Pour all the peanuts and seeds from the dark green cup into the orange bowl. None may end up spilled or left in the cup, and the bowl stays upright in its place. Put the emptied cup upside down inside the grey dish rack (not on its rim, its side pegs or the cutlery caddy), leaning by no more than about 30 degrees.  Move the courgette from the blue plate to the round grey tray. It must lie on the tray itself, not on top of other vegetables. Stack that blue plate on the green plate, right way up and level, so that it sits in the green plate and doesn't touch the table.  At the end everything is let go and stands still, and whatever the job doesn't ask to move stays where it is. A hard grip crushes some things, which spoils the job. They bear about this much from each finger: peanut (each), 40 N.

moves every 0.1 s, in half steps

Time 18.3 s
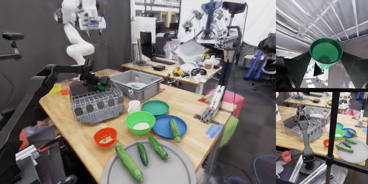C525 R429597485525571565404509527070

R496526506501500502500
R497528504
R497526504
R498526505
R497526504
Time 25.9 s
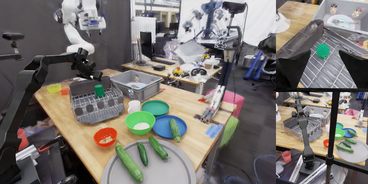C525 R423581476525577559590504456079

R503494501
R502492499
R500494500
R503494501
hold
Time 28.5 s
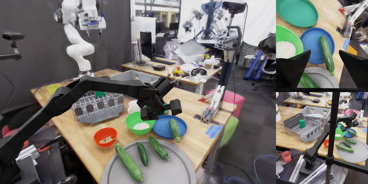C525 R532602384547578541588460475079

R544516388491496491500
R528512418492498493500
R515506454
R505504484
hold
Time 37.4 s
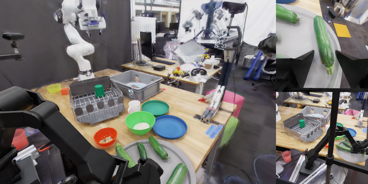C525 R516621313567570525558472423059

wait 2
R498488501
R498478501
R500472500
R500474500
R500474500
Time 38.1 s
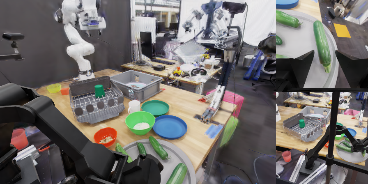C525 R516616313567570525558472423059

R500474500
R500472500
R500472500
R500484500
R500494500
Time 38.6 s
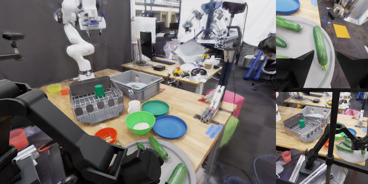C525 R516611313567570525558472423059

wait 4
R505498504
R516500519505504502500
R535500538513508503500
R548500559518510504500
R556502575522512507500
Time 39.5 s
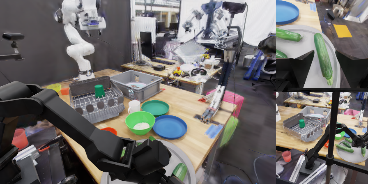C525 R524611322567569527554480418059

R561502592527514509500
R562504608530516510500
R558506618531518509500
R552504624532518510500
R542506627531516511500
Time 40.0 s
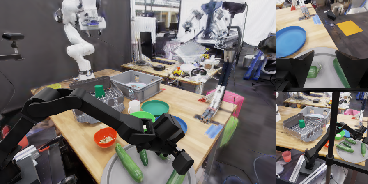C525 R538612351566567535542506409059

R534506620530514510500
R525508611527512509500
R517506595522510509500
R509504570517508507500
R503504541510506506500
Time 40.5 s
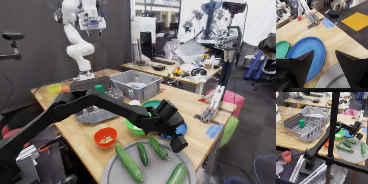C525 R542614374564564541532526409059

R503502514
hold
hold
hold
hold
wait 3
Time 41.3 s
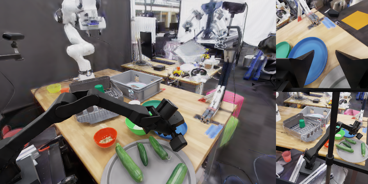C525 R542614375564565541531527409059

R503508501500500500465
R505516502500500500465
R506522504500500500479
R508522503
R507520501500500500506
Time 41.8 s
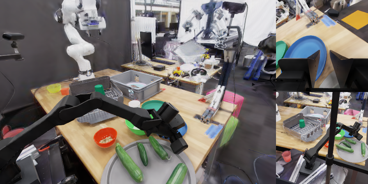C525 R544618376564565541531527409025

R506520504
R505520504
R504522503
R504518503
R503514501
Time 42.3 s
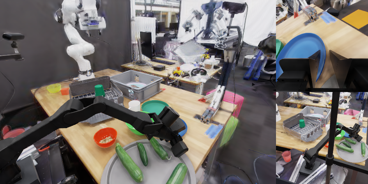C525 R545623376564565541531527409024

R501508502
hold
R500500500502502499476
R500502500500500500476
R500502500500500500489
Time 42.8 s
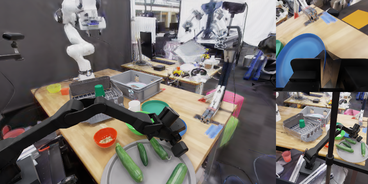C525 R545623377564564541531528409003

hold
R497504499
hold
R506492499501500497498
R513484495504500495498
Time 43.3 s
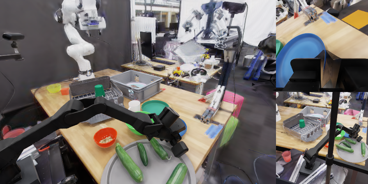C525 R545623376565564541531528409002

R518480495506500495498
R518478495506500495498
R518480495505500493498
R518478495505498493498
R518476495506498495498
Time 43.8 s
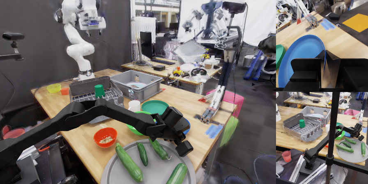C525 R550619375567559544533530410002

R518476495506500495498
R518478495505500493498
R519476497505500493498
R519474497506500495498
R518474495506500495498
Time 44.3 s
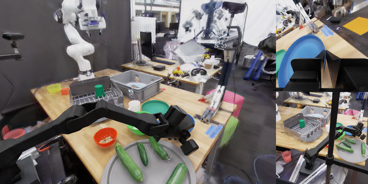C525 R554614374570554547534533412002

R518474495505498493498
R518478495505498493498
R511484499504500495498
R504492500
hold
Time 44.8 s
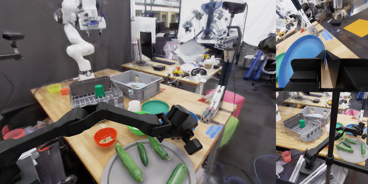C525 R557611373571550549535535413002

R502494499
R502494499
R501494502
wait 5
R493500530498498501498
R467498611495492503498
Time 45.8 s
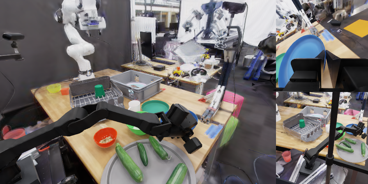C525 R556611377571551549535534413002

R431494699490486503498
R399492745487484502498
R390492720488486499498
R419492640492490497498
R466498551
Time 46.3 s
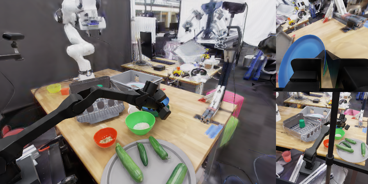C525 R534609425565555553547526416002

R497502504
R504502494
hold
hold
hold
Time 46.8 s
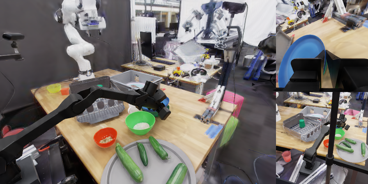C525 R534610424565556552546526415002

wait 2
R499508503
R499518503
R496524506501502502498
R496528506
R498520505
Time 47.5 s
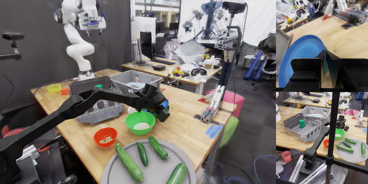C525 R534614425565556552545526415002

R498514505
R499506503
hold
R500502500500500500516
R500500500500500500516
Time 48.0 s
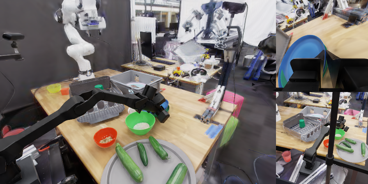C525 R534615425565556552545526415012

R498498501500500500514
hold
hold
hold
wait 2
R501492497
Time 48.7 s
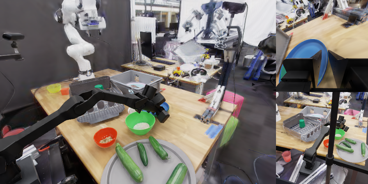C525 R533615425565556552545526415017

R503480496
R503472492
R503468492
R498474492500500500511
R495474491500500500511
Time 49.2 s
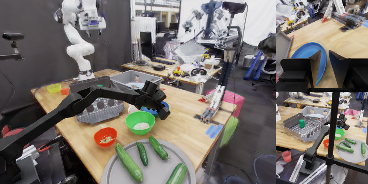C525 R534609423565556551545527415026

R492476488500500500520
R490476489500500500511
R487478488500498500521
R489476488500500500511
R489476488500500500522
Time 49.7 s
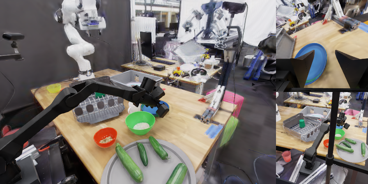C525 R531603421565556552545527415059

R488476490500500500512
R493486495500500500508
R499494498
hold
hold
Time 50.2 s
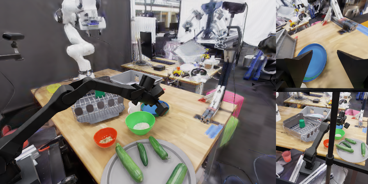C525 R530600420565556552545527415068

hold
hold
hold
hold
hold
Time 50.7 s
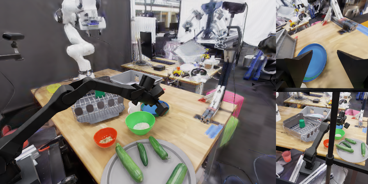C525 R530600420565556552545527415068

hold
hold
hold
hold
hold
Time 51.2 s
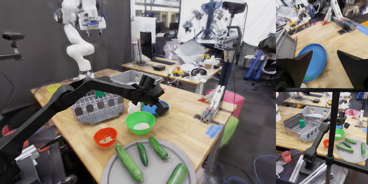C525 R530600420565556552545527415068

done
